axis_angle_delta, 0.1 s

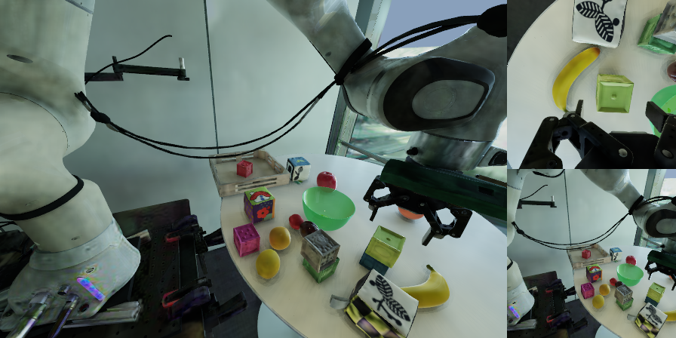R 615 -220 133, 1 0 -100, -43 90 0, 88. Camera 225 -362 428, 33 81 -48, 93 -36 2

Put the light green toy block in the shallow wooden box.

position: -0.5 0.2 -3.8; rotation: 0.06 0.15 -0.99 3.0
